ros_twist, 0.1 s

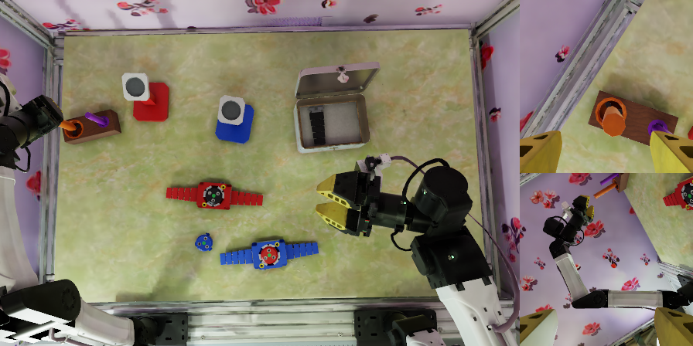R 311 -89 279, 19 95 -24, -50 -11 -86, 62. L 498 489 180, 43 28 -86, 52 -85 -1, 56. Camera 307 20 862, 9 0 -100, -2 -100 0

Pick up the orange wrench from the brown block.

right_twist: {linear: {x: 0.000, y: 0.000, z: 0.000}, angular: {x: 0.00, y: 0.00, z: 0.00}}
right_gripper: {position: 0.062}
left_twist: {linear: {x: 0.004, y: -0.001, z: -0.015}, angular: {x: 0.02, y: 0.05, z: 0.00}}
left_gripper: {position: 0.056}
